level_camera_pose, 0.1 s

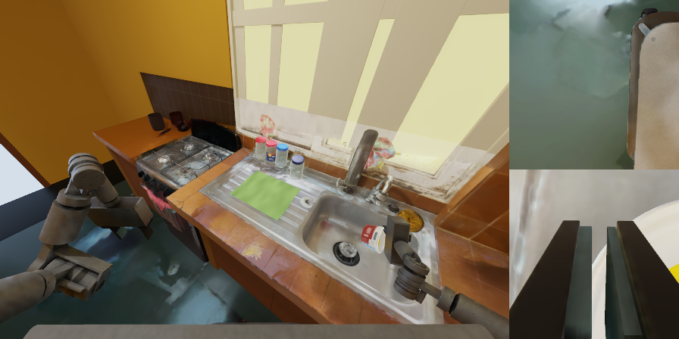R 557 640 428, 42 51 75, -5 84 -55, 3. L -399 517 332, 2 100 -2, 100 -2 -2, 82. Base. Camera 809, 0 60 80, 100 0 0
R639660357542551575495584445003 L400629333502600498600498498082 B500500500

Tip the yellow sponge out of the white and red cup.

R640665357541551576474586456000 L400629333502600499600498498082
